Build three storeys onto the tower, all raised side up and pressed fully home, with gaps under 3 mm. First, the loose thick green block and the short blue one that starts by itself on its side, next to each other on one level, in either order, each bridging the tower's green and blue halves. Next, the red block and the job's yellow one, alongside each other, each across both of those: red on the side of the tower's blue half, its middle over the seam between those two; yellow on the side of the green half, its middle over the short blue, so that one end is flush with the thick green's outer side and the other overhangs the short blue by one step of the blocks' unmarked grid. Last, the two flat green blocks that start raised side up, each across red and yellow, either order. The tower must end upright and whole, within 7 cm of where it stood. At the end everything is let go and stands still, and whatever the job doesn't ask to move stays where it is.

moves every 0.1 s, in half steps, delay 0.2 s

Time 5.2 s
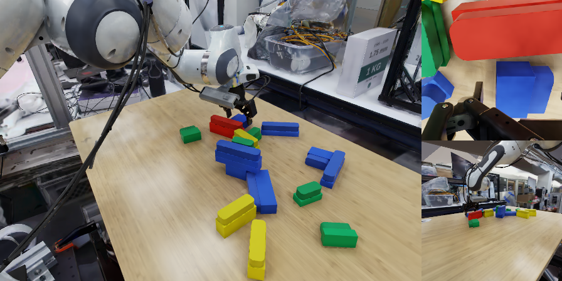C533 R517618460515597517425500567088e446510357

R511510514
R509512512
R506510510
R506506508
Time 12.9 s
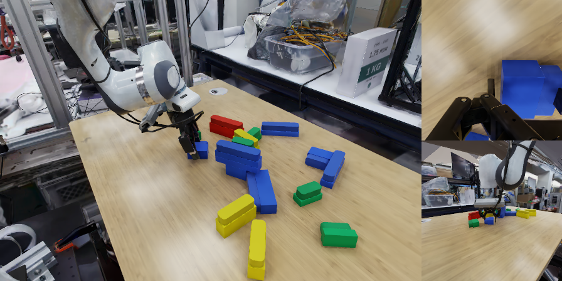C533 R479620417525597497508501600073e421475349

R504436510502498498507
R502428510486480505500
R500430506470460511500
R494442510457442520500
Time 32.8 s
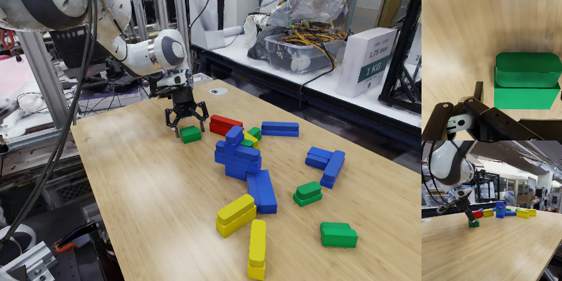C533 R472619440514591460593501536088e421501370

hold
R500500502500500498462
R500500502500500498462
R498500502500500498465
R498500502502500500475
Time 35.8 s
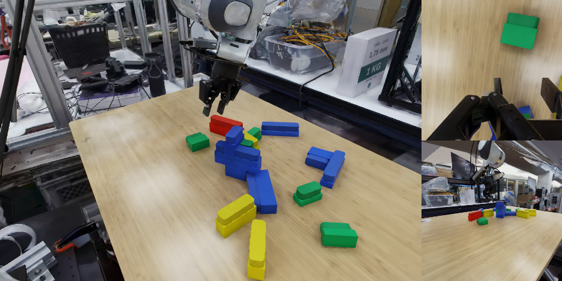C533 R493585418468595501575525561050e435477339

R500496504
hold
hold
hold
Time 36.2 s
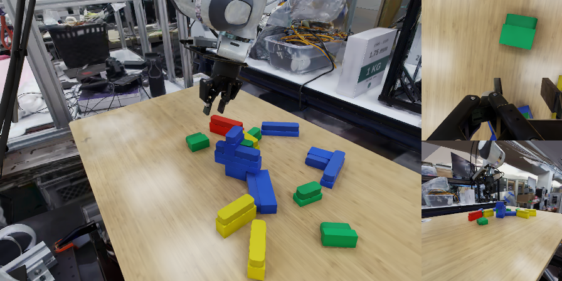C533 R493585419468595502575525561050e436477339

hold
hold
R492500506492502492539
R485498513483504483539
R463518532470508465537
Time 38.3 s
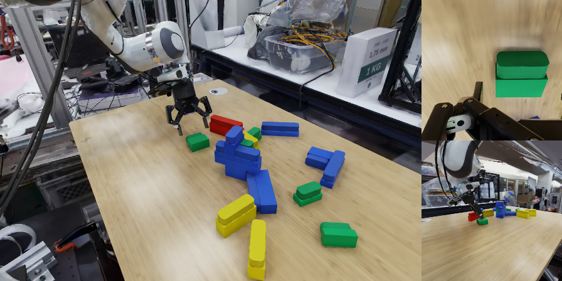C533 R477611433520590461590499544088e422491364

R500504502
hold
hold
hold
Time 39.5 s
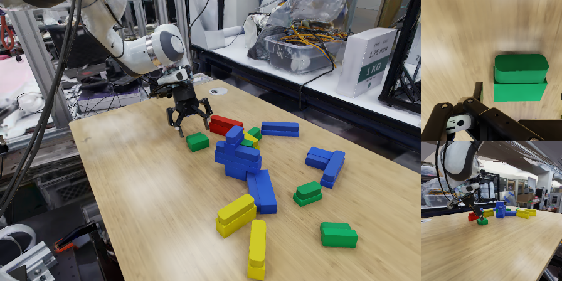C533 R478614432521590461590499544088e421493365

R503524488
R499516488
R499508488
R498504490
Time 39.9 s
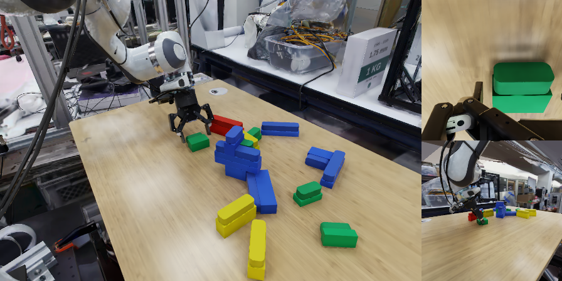C533 R478619432520590461590499544088e422495366

R498500490
R498500490
R498500490
R498500490
R498500490
R498498492
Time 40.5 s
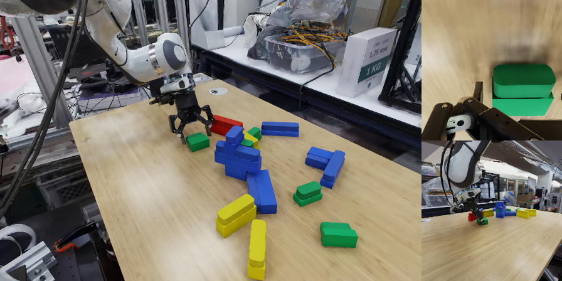C533 R478619431520590461590499544088e422495366

R498496494
R496492498
R496492498
R496492500
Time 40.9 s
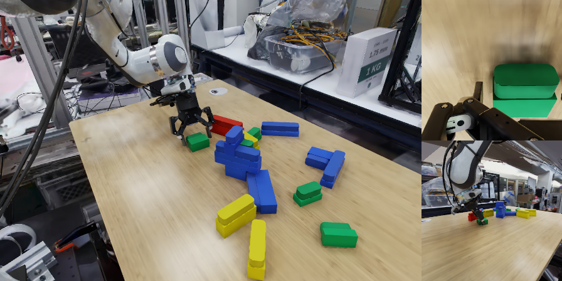C533 R479620430520590461590499544088e422495366

R496494498
hold
hold
hold
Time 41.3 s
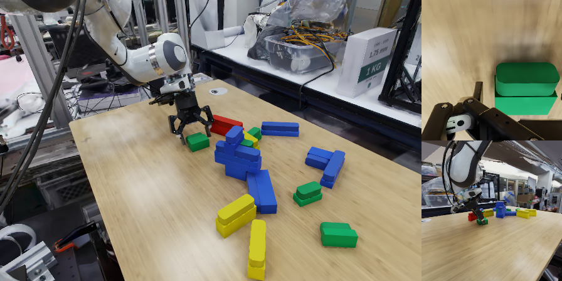C533 R478619430520590461590499544088e422494365

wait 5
R506502496502498502500
R510502490504496504500
R511502487504496504500
R511500485
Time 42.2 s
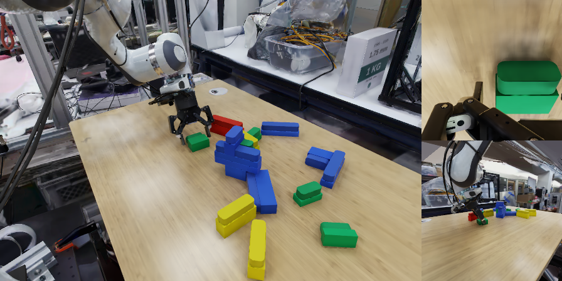C533 R478619430520590462590499544088e423494365

R506496490
R500496496
R498496500
R496498500
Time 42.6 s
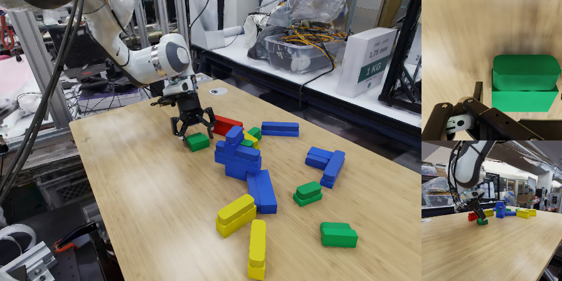C533 R480620428519591463589500545088e424493364

hold
hold
hold
hold
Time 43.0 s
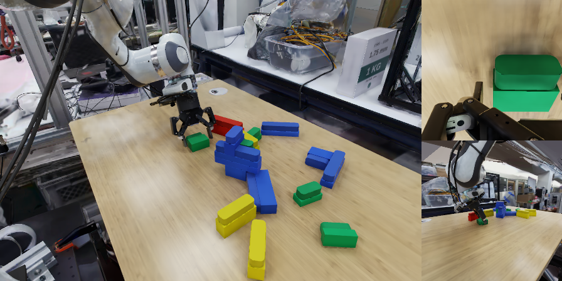C533 R480620428519591463589500545088e424492364

R502498500500500500462
R502498500500500500462
R502500500500500500464
R502500500500500500474
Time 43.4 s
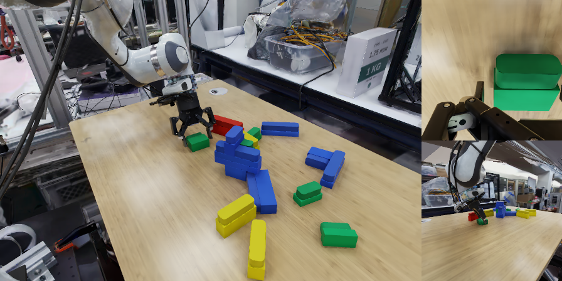C533 R480619428519591463589500546076e423492363

R502500500500500500484
R500502500500500500486
R502478498502500506486
R504454496506498510486
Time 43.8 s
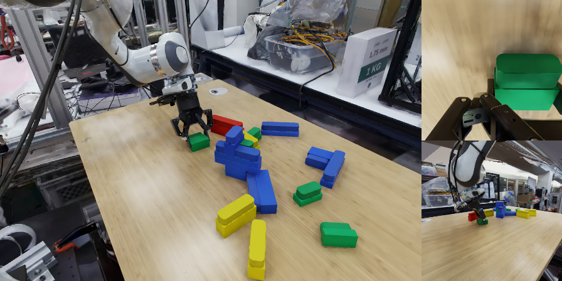C533 R480619428519591463589500546064e424491363

R511414487515494525490
R515384475524492537490
R528368459534486552490
R537364442543484560490
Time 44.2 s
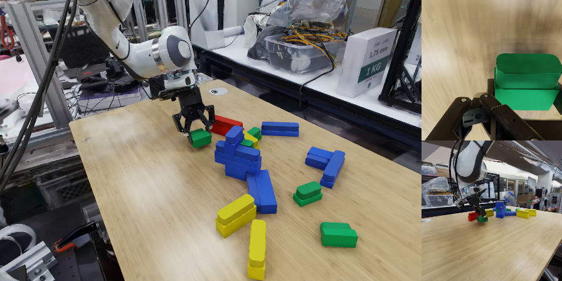C533 R482611428513594468587505549064e425487358

R543378430551480566490
R545392424555478568490
R543410422557476569490
R543422428559474569490
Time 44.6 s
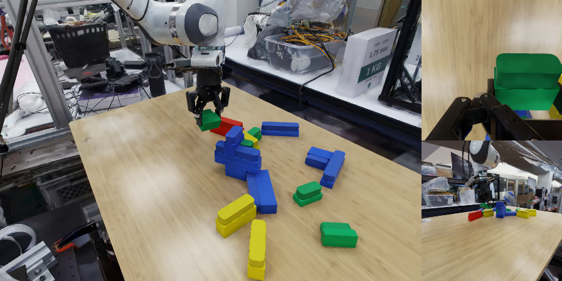C533 R492592419485599492579517559064e432477342

R545436436565474569490
R554442446569476567490
R564456453575478567490
R572470457577480567490
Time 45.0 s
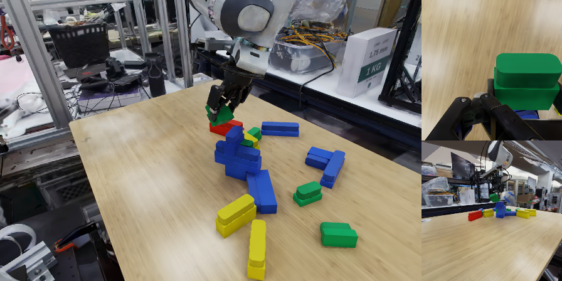C533 R499581404454587517564520574064e441477329

R572492465577482563490
R573508471573486559490
R557528487558490545490
R544538500544492534490
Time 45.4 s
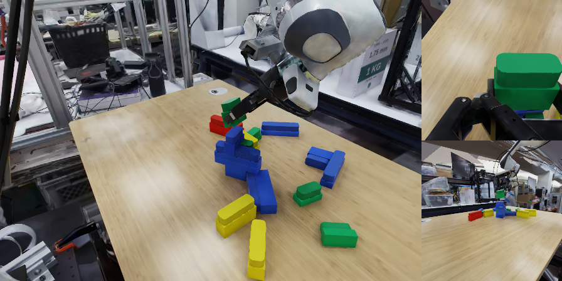C533 R508577393430560538553508584064e455489320

R529530513527494521490
R517512519515494513490
R511496520508496508490
R507488516504496506490
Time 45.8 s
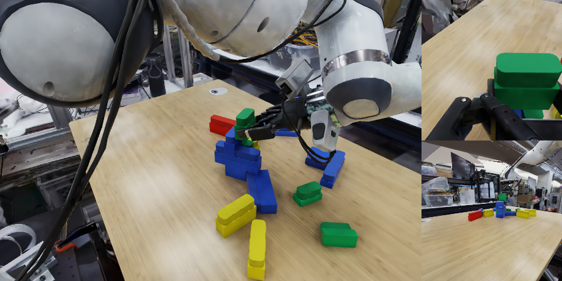C533 R512583391423544546551500586063e466504316

R504488510502498506490
R502494506500498506490
R504500508
R506502508
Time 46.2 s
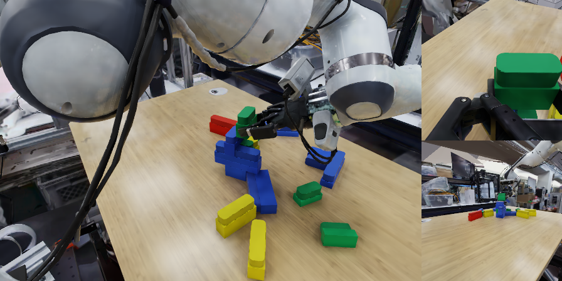C533 R512581392421542545549498587063e467507317

R506500506
R506498504
R504496500
R502496498
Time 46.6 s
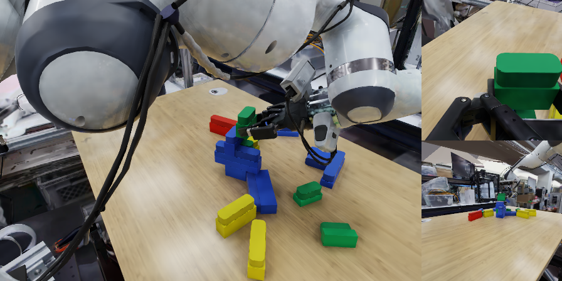C533 R513582393421540546549499587063e468509317

hold
hold
R498500496
R498500496
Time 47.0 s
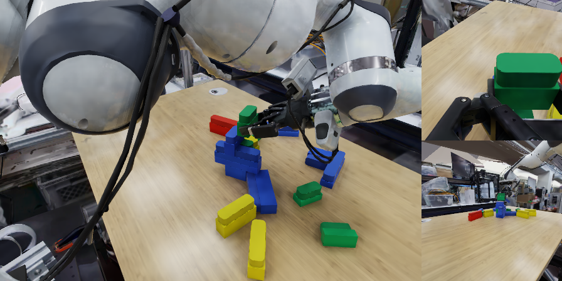C533 R514582393421541546550500587063e468510317

hold
R496498498
R496498500
R500508502
R504518502502498498490
R504530502
R504540502
R506548502
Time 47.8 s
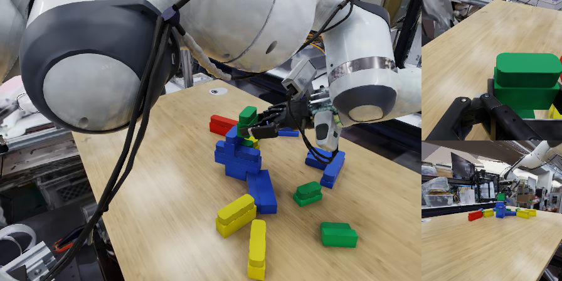C533 R513582393421541545550500587063e468510318

R508554504
R508554506
R510552508504500494490
R508548508504500494490
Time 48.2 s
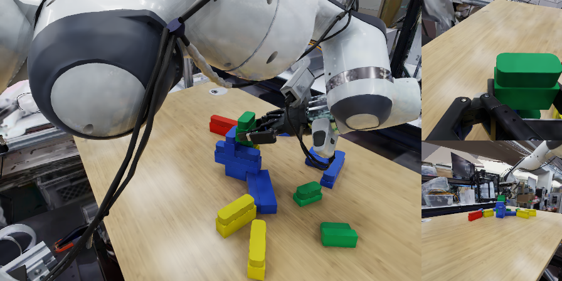C533 R512587393420539545549502587063e468512318

R504544506504498494490
R504538504504498492490
R506534502504498492490
R506528502504498492490
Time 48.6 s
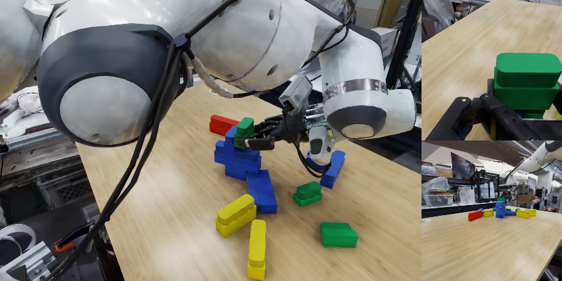C533 R511591393419539545549502587063e469514318

R506524502504498492490
R506524502504500492490
R508524502502500492490
R506526502502500492490
